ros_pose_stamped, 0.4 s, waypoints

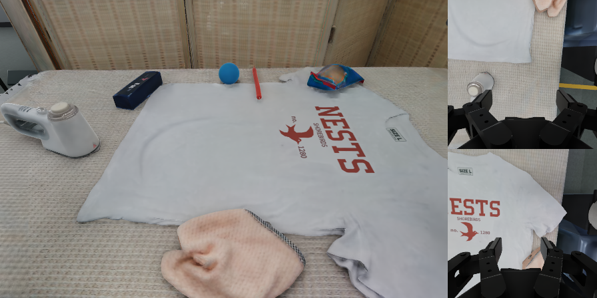R 330 -249 287, -2 1 -100, -100 -1 2, 52. L 337 246 299, 1 -2 -100, -100 3 -1, 85. Camera 102 -15 346, 74 1 -67, -1 -100 -3
right_pose: {position: {x: 0.3304, y: -0.2493, z: 0.2868}, orientation: {x: 0.711, y: -0.704, z: -0.011, w: 0.004}}
right_gripper: {position: 0.0519}
left_pose: {position: {x: 0.3370, y: 0.2462, z: 0.2993}, orientation: {x: 0.698, y: -0.716, z: 0.011, w: 0.001}}
left_gripper: {position: 0.0850}

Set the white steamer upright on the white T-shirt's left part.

right_pose: {position: {x: 0.4026, y: -0.2336, z: 0.1804}, orientation: {x: 0.710, y: -0.704, z: -0.011, w: 0.008}}
right_gripper: {position: 0.0000}
left_pose: {position: {x: 0.4234, y: 0.3110, z: 0.2298}, orientation: {x: 0.649, y: -0.760, z: 0.000, w: 0.004}}
